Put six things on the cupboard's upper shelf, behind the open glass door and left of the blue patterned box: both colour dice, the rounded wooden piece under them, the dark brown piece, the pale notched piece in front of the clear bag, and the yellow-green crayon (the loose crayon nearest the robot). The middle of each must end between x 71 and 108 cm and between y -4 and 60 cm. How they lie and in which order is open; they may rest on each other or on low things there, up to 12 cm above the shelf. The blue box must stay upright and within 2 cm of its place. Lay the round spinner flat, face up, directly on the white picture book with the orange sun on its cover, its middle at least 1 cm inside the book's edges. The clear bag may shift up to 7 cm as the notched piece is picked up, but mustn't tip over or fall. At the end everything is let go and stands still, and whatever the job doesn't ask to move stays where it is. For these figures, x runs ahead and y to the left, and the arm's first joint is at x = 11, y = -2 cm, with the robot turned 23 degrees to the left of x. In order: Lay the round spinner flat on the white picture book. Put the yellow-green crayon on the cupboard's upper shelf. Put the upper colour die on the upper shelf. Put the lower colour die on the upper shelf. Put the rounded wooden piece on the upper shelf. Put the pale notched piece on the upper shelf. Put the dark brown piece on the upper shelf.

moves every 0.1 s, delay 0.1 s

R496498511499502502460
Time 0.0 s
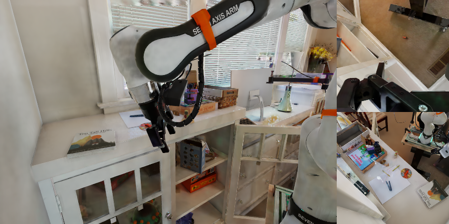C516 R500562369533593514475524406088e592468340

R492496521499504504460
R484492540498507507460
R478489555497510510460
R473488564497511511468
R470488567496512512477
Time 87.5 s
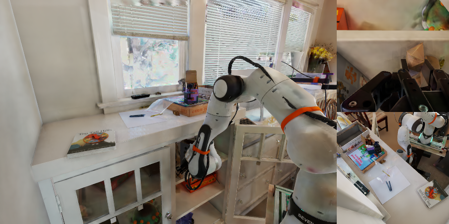C516 R513667469462585536420490441027e570524412

R503492495
R507485491499501499500
R518482481498502497500
R529480472497502494500
R539481459495502491500
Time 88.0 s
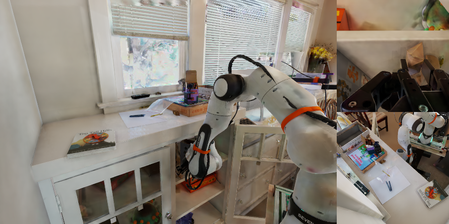C516 R514666468463586536419490442028e570522411

R546482450494502489500
R550480443493502488500
R551476439492502487500
R546459444491501487500
R541444449491501487500
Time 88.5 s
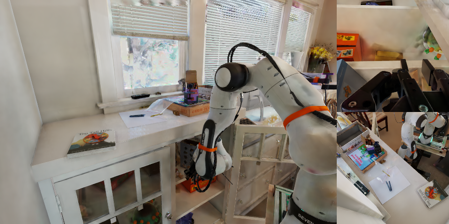C516 R528663452473591531417494444028e569510404

R532426461491501488500
R526414469491501489500
R521408474491501491500
R519406476492501492500
R518407478493501493500
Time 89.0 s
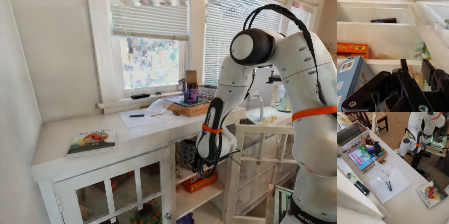C516 R535640443484596522417499444028e575486385

R517409478494501494500
R514411479496502496500
R514413480497502497500
R514414482499502498500
R513416484
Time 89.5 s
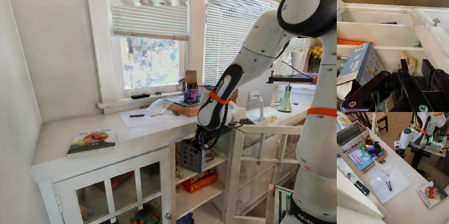C516 R536609441488598518417500444028e591470358

R513416486501502499500
R512417488502502500500
R507418496503503499500
R504419502505504499500e536504462
R494427517508507497511e518503480
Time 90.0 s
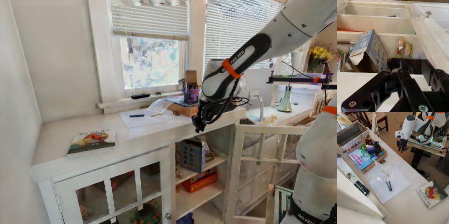C516 R537578440486597521418500443028e606467338

R487436529511509496511
R478455545514511494509
R472471555515512492500
R467489565516513490500
R463500573517513490500
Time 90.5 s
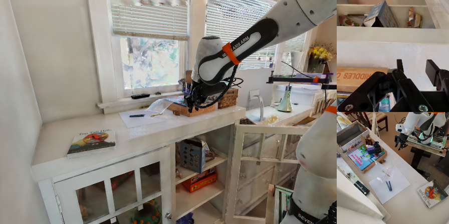C516 R529557451491592539414512451039e606467336

R460505579517513490500
R458506581518512491500
R463504574516511492500
R470502565514510493500
R483499546509508495500
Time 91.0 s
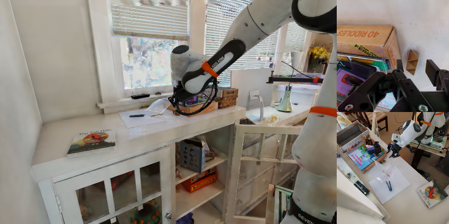C516 R514558474505582557412530464039e591469355

R494495530506507496500
R502493517504506497500
R506492511504505497500
R507492507504505497500
R508494506504505497500
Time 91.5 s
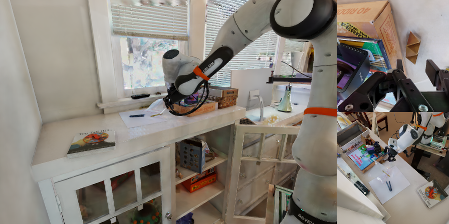C516 R509559482508580560411533468039e585472363

R506496505503504498500
R503498503
R501500502
hold
hold
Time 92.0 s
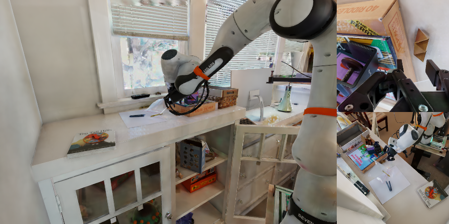C516 R511557483512578562411536472039e585472364

hold
hold
hold
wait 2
R500506501499503502500
R498512503498506504500
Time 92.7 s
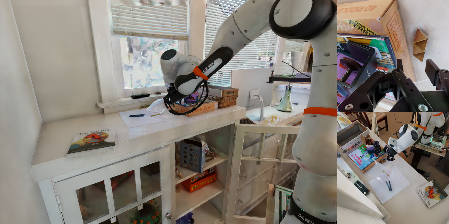C516 R511558483512578562411536473039e584472364

R497520505496507504500
R496526508495506504500
R496528509495505503500
R496528509495504502500
R496524507495503502500
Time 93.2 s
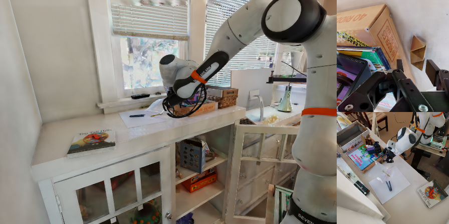C516 R511565485514580559408533478039e582474368

R496519506495502501500
R496514504496501501500
R497511503496501502500
R498507501497501502500
R499504500497501502500
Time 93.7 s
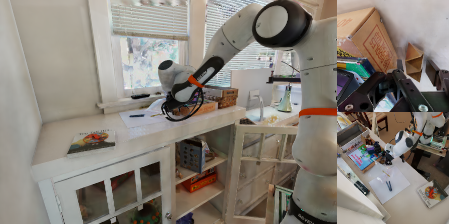C516 R510571487515581557408533478039e580477373

R499503498497501502462
R500503498497501501462
R500503498498501501465
R500502498498501501474
R501505496497500501478
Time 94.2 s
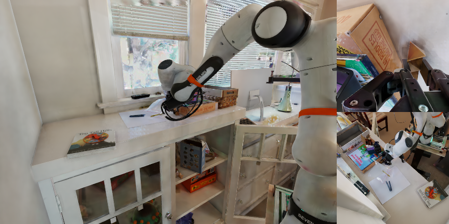C516 R509570488515581557408532479023e580477373

R501505496498500501478
R501502485498499500478
R501499474
R502492462
R504484454
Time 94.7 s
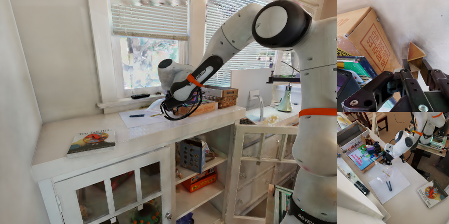C516 R508570486514582555407531479022e580476372

R507477457
R508471464
R509474477
R509481486
R508488491
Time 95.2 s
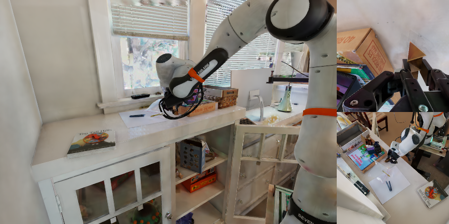C516 R508565475515583554407530478022e583473365

R507492494
R506492495
R505491496
R505491497
R504493497
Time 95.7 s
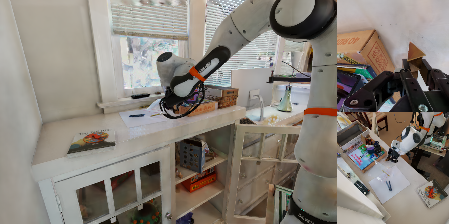C516 R509564474515583554407531478022e584472363

R503496499
R502499500
hold
R500501502
R499501502
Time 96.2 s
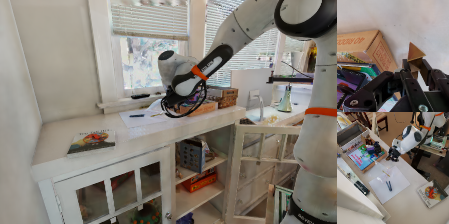C516 R510562473515583554407531478022e585471360

R498500502
R498500502
R498500502
R498500502
R498500502
R498500502
R501491492
R503482483
R509467465
R517456449499499501490
R530461441494496504490
R543471439489492507490
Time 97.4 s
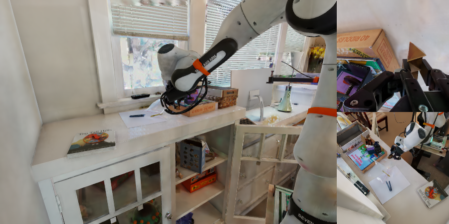C516 R510556468514582555408531477022e587470356

R554486442485489509490
R559496447483486510490
R556510451482484511490
R551522453482483512490
R540542459484485511490
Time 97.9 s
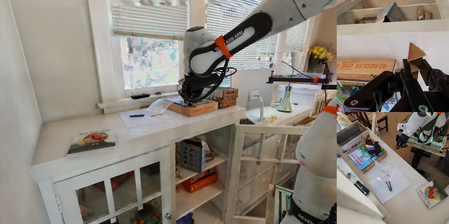C516 R527549450503592539410519461022e604467336

R530557464486487509490
R517571474490491506490
R507577482493495505490
R499580490495498503490
R495581495496499503490
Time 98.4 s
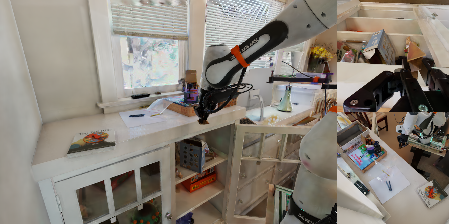C516 R541572438493597522416506446022e611468334

R493582500497500502490
R493583502497501502490
R493583504
R494583506
R493583508501501503490
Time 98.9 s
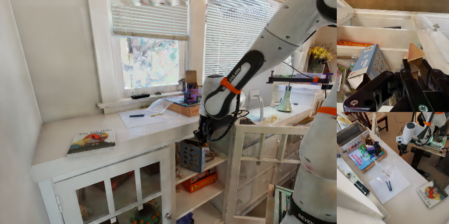C516 R541598436493598518417504444022e601467347

R493584509502501503490
R493584511503501504490
R493585513505502505490
R492585516506502506490
R491585519507502506490
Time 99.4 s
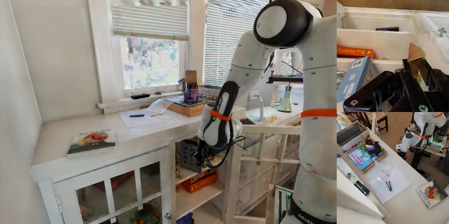C516 R539631437489597520417502444022e580478372

R488581529509502506490
R484576538510502506490
R478560549511502505490
R474545557512502504490
R471527563513503503490
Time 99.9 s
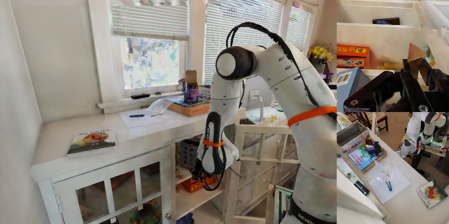C516 R535655443483595527417501444022e564498393

R469514566514502502490
R472507562514502501490
R475504558514502501490
R479507550513502501490
R482511545512502501490
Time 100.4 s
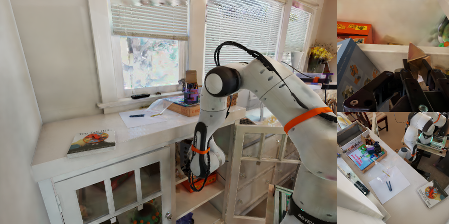C516 R525662463481590539416505447022e556512398

R486512535510502500490
R490512527508501500490
R493509519507501500490
R495505516506501501490
R498502513506501500490
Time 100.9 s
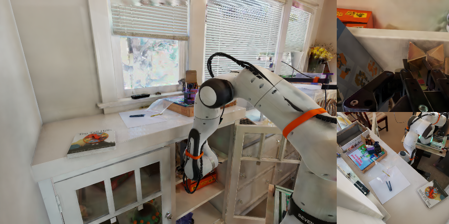C516 R519667472481587545415508448022e551522398

R499500512505501500490
R500498510505501500490
R501497509504501500490
R502497508504501500490
R503497507504501500490
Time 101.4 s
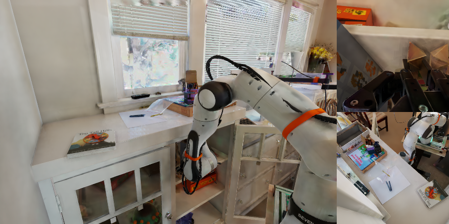C516 R518668474481587546415509448022e550524398

R503497507504501500490
R502498506504501500490
R500498504
R499499502
hold
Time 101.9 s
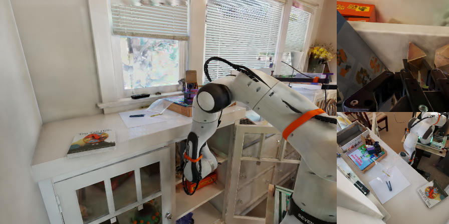C516 R519667476481585549415511449022e549525398

hold
hold
hold
R501500499499500500514
R500500499499500500508
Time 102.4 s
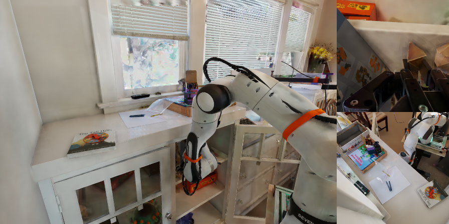C516 R519667476481585550415511449022e548525397

R500499499499500500508
hold
R503493495
R506487491
R511484481496499499500
R516481471494498499500
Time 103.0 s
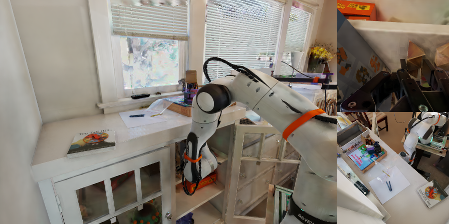C516 R519667476481585550415511449029e549524397

R522481458492497499500
R525483448489497499500
R528484439487497500500
R529483434486497501500
R529472435486497501540
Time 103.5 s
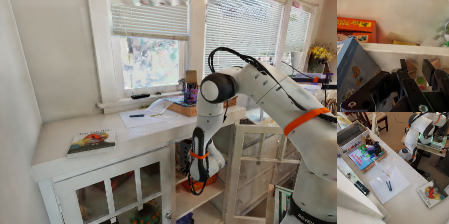C516 R527664463482589542415508447029e553515396

R528461438488498501540
R522443450491498501540
R516430459493498501540
R511432467494498501538
R509437472495498500529
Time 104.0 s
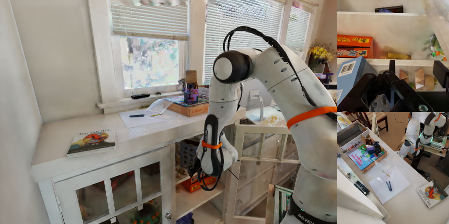C516 R534652448481592534416502446063e563500393

R508456477496498499520
R506474481496498499511
R505487484497498499500
R504495487497498499500
R502497489497498499500
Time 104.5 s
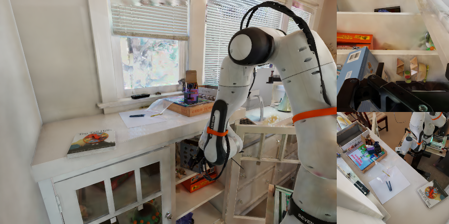C516 R536639445480593532415501447088e571487384

R501497491498498499500
R501496493
R501495496
R501496497
R500498499
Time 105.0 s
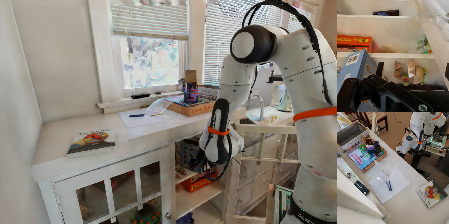C516 R536639442481593531416500445088e572486384

hold
hold
hold
R500502501
R500502501
R500502501
R500502501
R500502501
R500502501
R500502501
R500502501
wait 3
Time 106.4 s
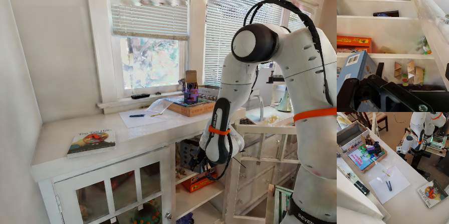C516 R537638442481593530416500445088e573485383

R499500502
R499500502
R499499502
R499500502
hold
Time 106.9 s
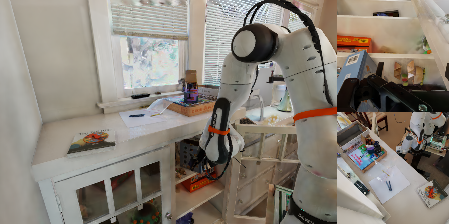C516 R536638442481593530416500445088e572485383

done
